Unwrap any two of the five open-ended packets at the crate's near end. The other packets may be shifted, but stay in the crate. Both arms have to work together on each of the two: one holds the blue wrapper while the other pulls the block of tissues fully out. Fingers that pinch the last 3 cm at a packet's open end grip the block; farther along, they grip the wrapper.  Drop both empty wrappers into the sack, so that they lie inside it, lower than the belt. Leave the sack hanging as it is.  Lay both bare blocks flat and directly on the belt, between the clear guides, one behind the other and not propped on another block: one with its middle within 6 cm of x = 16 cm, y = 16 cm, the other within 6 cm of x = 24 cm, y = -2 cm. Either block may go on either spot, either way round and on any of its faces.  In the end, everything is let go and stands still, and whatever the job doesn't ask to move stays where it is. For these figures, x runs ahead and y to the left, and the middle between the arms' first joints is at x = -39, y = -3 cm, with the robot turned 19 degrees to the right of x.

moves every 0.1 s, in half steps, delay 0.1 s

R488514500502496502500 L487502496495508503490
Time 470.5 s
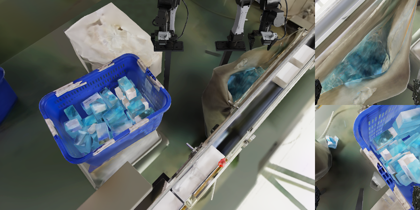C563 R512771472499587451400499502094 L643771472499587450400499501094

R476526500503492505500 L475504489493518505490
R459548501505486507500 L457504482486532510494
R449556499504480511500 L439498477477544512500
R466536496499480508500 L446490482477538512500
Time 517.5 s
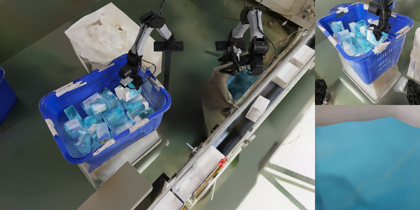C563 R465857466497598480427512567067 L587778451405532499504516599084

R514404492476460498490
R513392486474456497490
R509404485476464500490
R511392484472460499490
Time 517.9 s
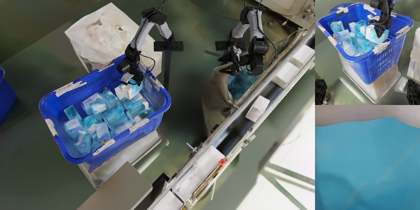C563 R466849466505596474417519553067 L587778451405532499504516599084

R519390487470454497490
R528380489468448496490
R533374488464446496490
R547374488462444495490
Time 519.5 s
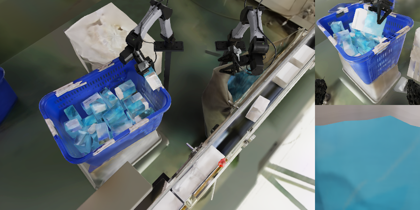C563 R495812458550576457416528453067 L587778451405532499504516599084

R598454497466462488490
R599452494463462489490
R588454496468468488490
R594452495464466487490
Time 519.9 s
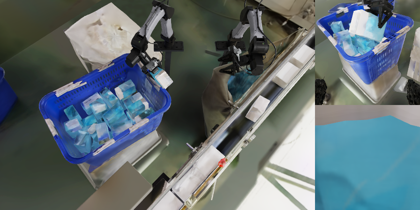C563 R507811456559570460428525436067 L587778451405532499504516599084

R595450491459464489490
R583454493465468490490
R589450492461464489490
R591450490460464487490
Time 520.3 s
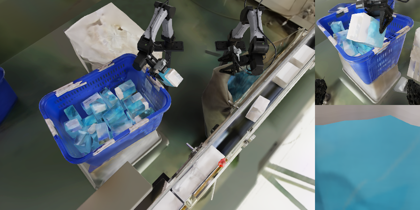C563 R518809455567565465440520423067 L587778451405532499504516599084

R579452492464470487490
R589454494464466487490
R591454492464464485490
R580458494468468486490
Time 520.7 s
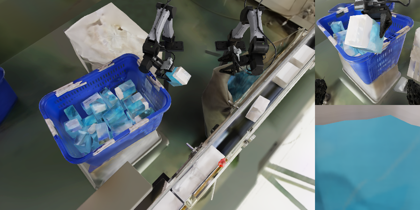C563 R528807453573561469453512412067 L587778451405532499504516599084

R587456493466466484490
R588458487464466483490
R577460488468470484490
R576460485470470484490
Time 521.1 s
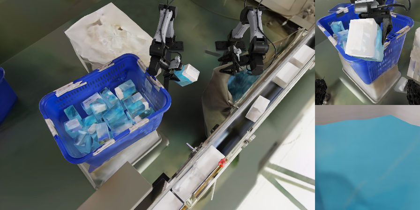C563 R540806452579557476469503405067 L587778451405532499504516599084

R566460485473474483490
R566460485473474483490
R563462489475476483490
R548464492480482484490
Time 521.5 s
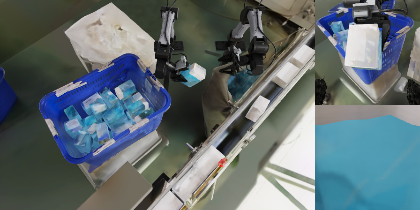C563 R549805450582554481481495402067 L587778451405532499504516599084

R542464493482484485490
R538464495482486485490
R539466497484486485490
R539466499485486483490
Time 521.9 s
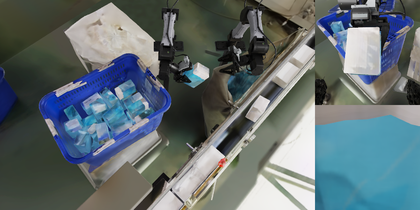C563 R553804449583553484487491401067 L587778451405532499504516599084

R537466497487486483490
R535466496487488483490
R535466498486488485490
R530466503489490484490
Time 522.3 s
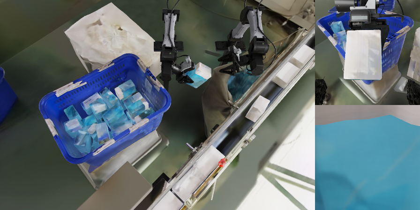C563 R556804448584552486491488401067 L587778451405532499504516599084

R524466502489492484490
R520468502491494484490
R518470501493494484490
R518470501492496486490
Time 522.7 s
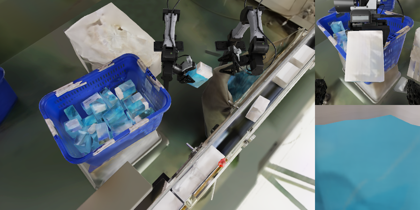C563 R557803449585551487493487401067 L587778451405532499504516599084

R518470501492496486490
R518472501492496486490
R514476503494496489490
R508480503495498493490
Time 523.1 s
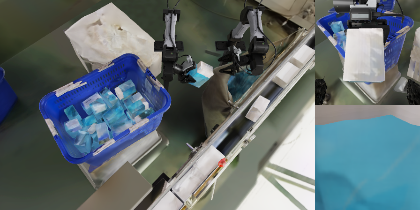C563 R558802448587548487494485401067 L587778451405532499504516599084

R504486503
R502490502
R500492502
R500494502
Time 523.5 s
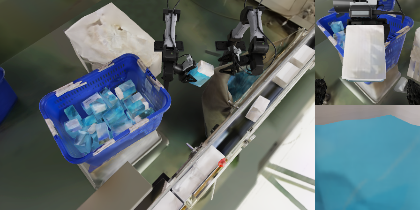C563 R559801448588545488494485401067 L587778451405532499504516599084

R500494502
R500494502
R500494502
hold
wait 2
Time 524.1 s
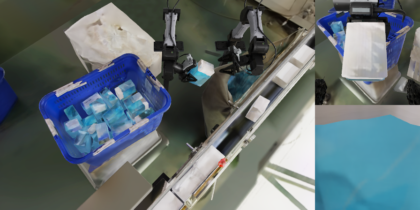C563 R559799449588545487494483402067 L587778451405532499504516599084

hold
R498504500
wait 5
L478508500
L460514497
L449518499
L461506503
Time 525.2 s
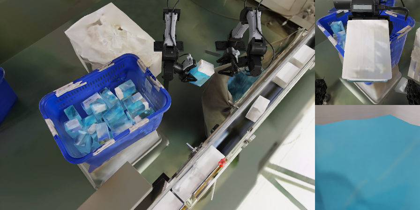C563 R559799449588545487494483402067 L584781450405532499505515599084

L471492501
L477486502494496501500
L475486506494496499500
L474484509494498499500
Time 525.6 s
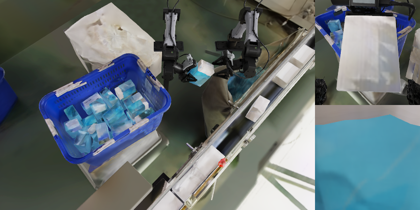C563 R559800449588545487494483402067 L579784449405532500505513599084

L478482508492498501500
L480482509492498501500
L482484509494498501500
L480482509494498499500
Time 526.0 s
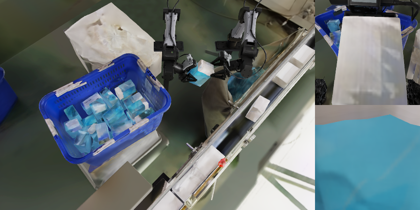C563 R559800449588546487494483402067 L575785449405533500504513599084

L488480512494498499500
L492480511494498499500
L497478514494498501500
L497478514494498501500
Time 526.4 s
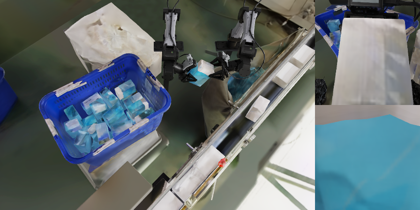C563 R559800449588546487494483402067 L574786448406533500504513599084

L497478514494498501500
L497476514494498501500
L498478512494500501500
L499486506
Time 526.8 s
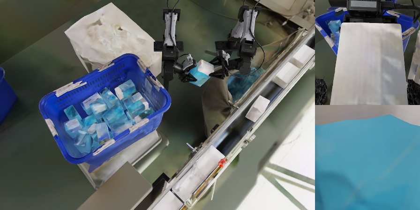C563 R559800449588546487494483402067 L574784449405532498503515599084

L500500502
L500506500
L500506500
L500506500
L500504500
L500504500
L500504500
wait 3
L500504500500500498460
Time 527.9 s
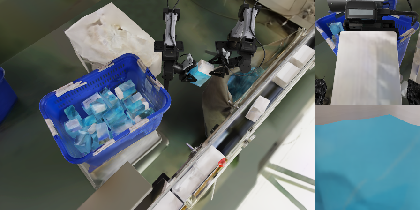C563 R559800449588546487494483402067 L573782450405532498503516599084

L500504500500500498460
L500502500500500500460
L500502500500500500460
L500502500500500500460
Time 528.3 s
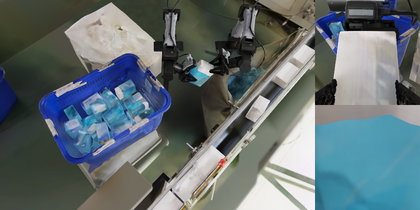C563 R559800449588546487494483402067 L573783450405532498503516599055

L500502498500500500460
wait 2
R496508499 L506488501
R492516499 L514474503
R487530496 L525452507
R485542495 L533434508
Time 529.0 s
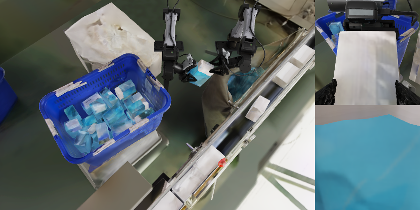C563 R559799449588545487495483402067 L574782450406533498503516599055

R481548494 L529438509
R471562493504502509490 L533436510499502506490
R470564495504504509490 L528438511501502508490
R470562497504504509490 L526440511501502508490
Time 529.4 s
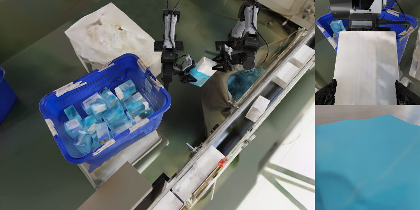C563 R559800448590541488495482402067 L577776451407536497504518598055

R474558499506504509490 L525448511503502509490
R478554498504502509490 L519458508503502509490
R480550498504502509490 L517464505504502509490
R480548500504502509490 L515468505506502509490
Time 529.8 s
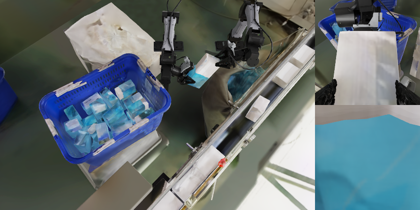C563 R557803447590541488495481402067 L579770452407536496504519598055

R480548500506504509490 L515466505504502509490
R480548500506504509490 L515464505504502509490
R480550500506504509490 L515462505504502509490
R480548500506504509490 L513468504504502509490
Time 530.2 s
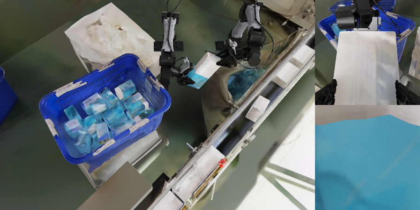C563 R557805447590541488496481402067 L580768452407537497504519598055

R479546502506504509490 L511474504504502511490
R483544503507504507490 L509480504504500511490
R483542503507504507490 L508480501504500511490
R485540503507502507490 L508482501504500509490
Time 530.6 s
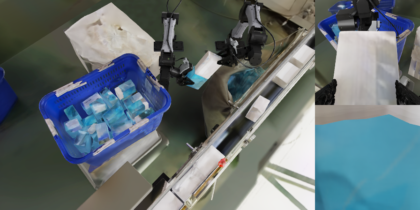C563 R556806447590542488495481402067 L581767453407537497505519598055

R487538502507502507490 L508482501504500509490
R491532503505502505490 L504482503504502509490
R497518504 L500484502501502508490
R498506502 L498490502501502506490
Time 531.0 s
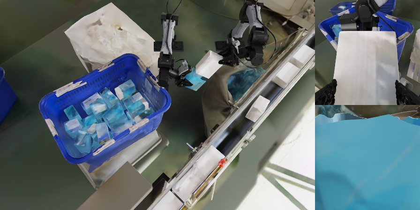C563 R554810447589545488495484402067 L582766453406535498504517599055

L498496500
R500496500
R500496500
R502496500
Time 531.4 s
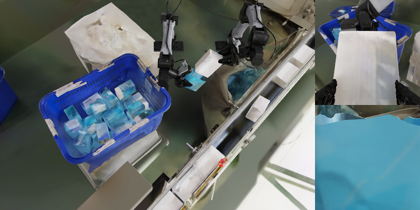C563 R554811447588545488495483402067 L582765453405532499504516599055

R502496500
R502496500
R502496500
R502496500
R502496500
R502496500 L524494492500490500490
R502496500 L546486484502482500490
R502496500 L569478476504472503490
R502496500 L579472478506466503490
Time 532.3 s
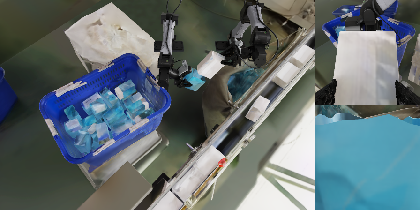C563 R554811447588545487494484402067 L586765450406532494499515599055

R502496500 L572466485503468505490
R517496509500502498490 L569460490501468504490
R531496518499506494490 L569456490501468504490
R536492523497510491490 L567460490501470504490
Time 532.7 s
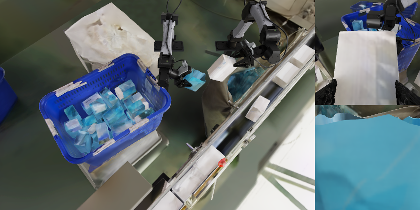C563 R554812448588545487493486401067 L600762445408531478481510598055

R559476525492512488490 L570462486501468504490
R571466521488516486490 L572460485501466504490
R574466518487518483490 L565458487499468504490
R573464511487520481490 L569458488498468502490
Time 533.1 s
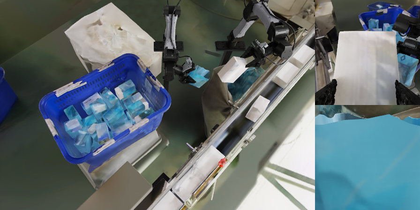C563 R562814457589543483487490401067 L613759441412530464464505593055

R571462503485524481490 L572460485498466502490
R569462502485524483490 L576464483498466500490
R569460500483526483490 L580462482498466498490
R568456496481530482490 L582464482497466495490
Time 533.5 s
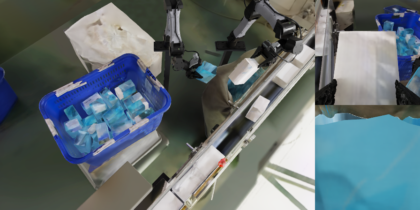C563 R574815464590537478479493403067 L625757438418529451449500586055

R568456496481532482490 L583462479497466495490
R568450496479534482490 L588476473499468496490
R566446494479536480490 L593486470499468494490
R564444495478536478490 L596498467501470494490
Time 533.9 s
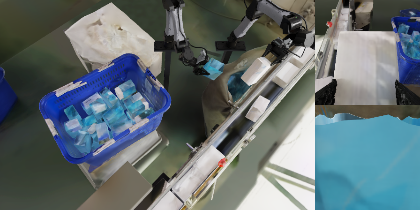C563 R586816471590533471471495405067 L638752436426528439437499577055

R562444497478538478490 L597510467505470495490
R560442497478540476490 L597514469505472493490
R558442494478540476490 L594514472505474493490
R561446491480542474490 L587530481508478491490
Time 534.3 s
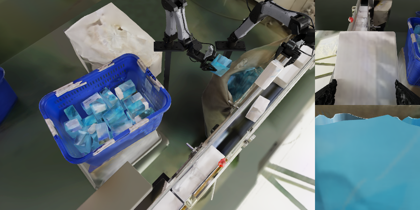C563 R598814477588527462462494407067 L654752432434529430427499568055

R563456489484542475490 L579548490512480492490
R559464488486542475490 L572562495514484490490
R559460476487542473490 L553576501513490486490
R563450467483542470490 L537588509513498482490
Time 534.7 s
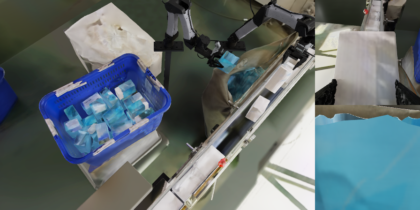C563 R610816483585524454453494412067 L666758431441533426421496562055

R572440460482540466490 L522598514516502480490
R574438452482536466490 L514610513520504477490
R573444446484534467490 L513622508527502474490
R565450443485532469490 L513620506529502475490
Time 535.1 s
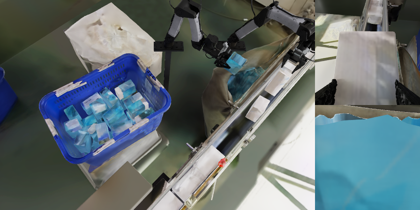C563 R622817481581518444444495418067 L669769433442541429422497562055

R563456442487528473490 L508608499529502473490
R555460445488524475490 L505594497529502473490
R548462448490520478490 L497582493529502475490
R540466457489518480490 L493570495526502478490
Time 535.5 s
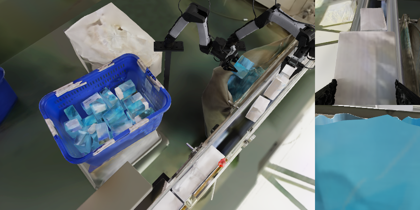C563 R632817474576512437437496423067 L671782433447554435422499562055

R528468469491516482490 L496552497520500481490
R523470472491514482490 L500542498515500482490
R520470477493512484490 L500536498513500484490
R522470478493512484490 L498536498513500486490
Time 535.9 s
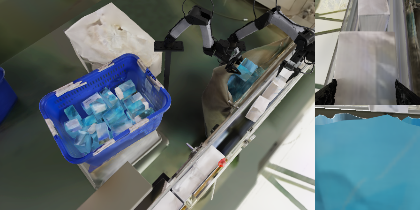C563 R637817470575510434434497425067 L670788432450562439422498562055

R520470479493512484490 L499536496512500488490
R520476479492512486490 L499536496512500488490
R520480481492512486490 L499536496512500488490
R520480481492510488490 L499534496512500488490
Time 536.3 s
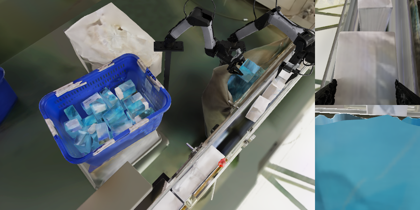C563 R639817468574508433433499426067 L670790432452566442422499562055

R515476484492510488490 L499528496512500490490
R510474488492510488490 L498522498510500492490
R506476489494510489490 L500516498508500491490
R506478491494510489490 L498510500506500491490
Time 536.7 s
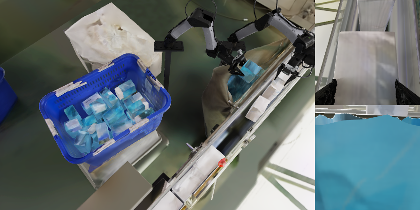C563 R641817467573508432432499426067 L670793431453568444422498563055

R506478491494508489490 L498508500503500492490
R506478491494508489490 L498510498503500492490
R503478492494508491490 L498508498503500494490
R501478496494506491490 L500506500
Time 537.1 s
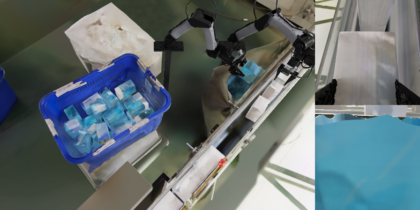C563 R641816466572506431431499428067 L670793431454570445422498563055

R500484498495504493490 L502504500
R500492498
hold
hold
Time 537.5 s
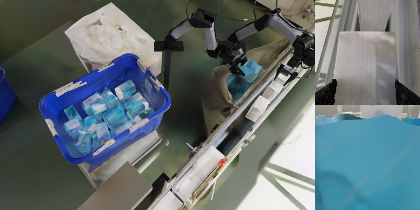C563 R641814465570502429429500430067 L670794431455571446422499563055

hold
hold
hold
R500502500500498502516 L498500502500500500514
R500502500502498502516 L500500502500500500511
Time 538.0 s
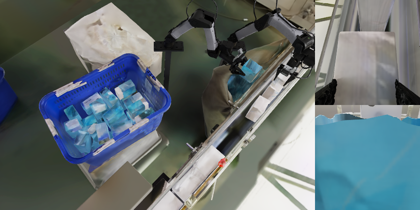C563 R641814465570501429429500430067 L670794431455571446422499563055

R500502500502498502514 L500498500500500500509
hold
hold
hold
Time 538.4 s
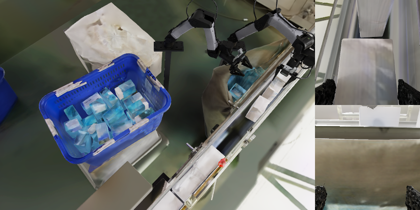C563 R641814465570501429429500430081 L670794431455571446422498563065

R493494505507500507500 L505472507491498504500
R490482508512500514500 L510448512484496511500
R483464513519500520500 L508422524474494518500
R478440518521500518500 L506400536468492521500
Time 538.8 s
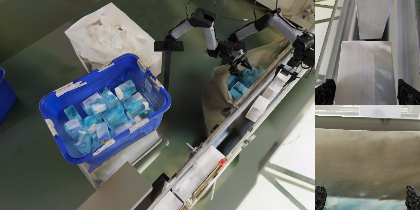C563 R641815465570508429429498430081 L670793432453569444422498563065

R478444522523500518500 L501394541466492520500
R477458526528500525500 L493396539464494520500
R476468530535500533500 L485408538466496520500
R476466532535498533500 L487436526474498518500
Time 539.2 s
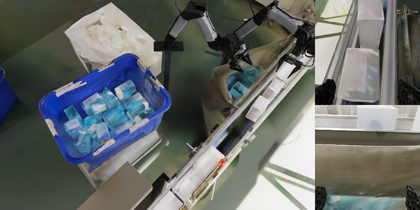C563 R638806467568521430429499430081 L671780438451556434419499559065

R476466530530498528500 L494456511482498511500
R476480530526498523500 L498470502487500506500
R477496528524498523500 L500482500491500504500
R481498525520498516500 L500484502493500503500
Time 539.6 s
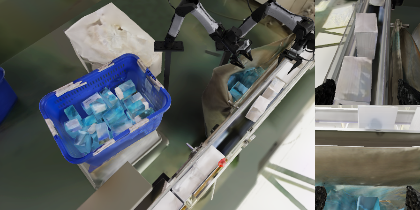C563 R636800469564538433429498430081 L670776440448549430419499559065

R484484523514498511500 L502484502
R486470522511500506500 L502486502
R488458520511500504500 L502490502
R488452520509500504500 L500492502
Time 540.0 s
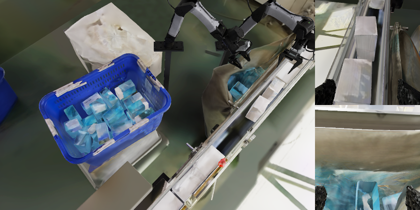C563 R635803471560549437429497430081 L670775440448547429419498559065

R489456518508500501500 L500494502
R489466518506498499500
R491474517
R493472515
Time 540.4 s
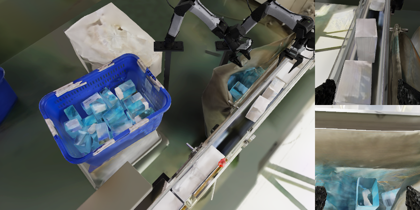C563 R634800472559553439429497430081 L670774440448546428419499559065

R496468511501500494500
R496466509499500492500
R499466508499500492500
R501476506499500494500
